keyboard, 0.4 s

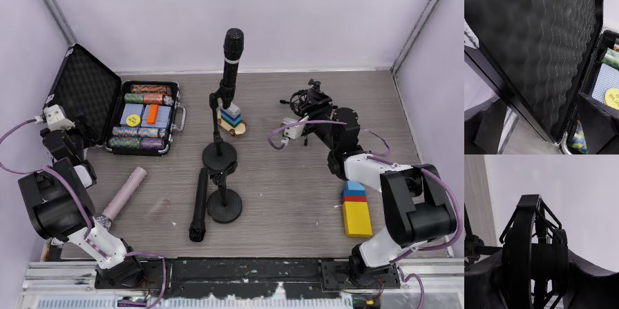R 199 760 613, -49 13 86, 5 -98 18, 42. L -495 836 573, -34 20 92, 92 -15 37, 74. Camera 964, -2 87 49, 100 3 0

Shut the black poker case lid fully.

R> d112 f5 w8 k1 e30 j2 x42 L> d55 r28 s4 k5 e9 j15 x8
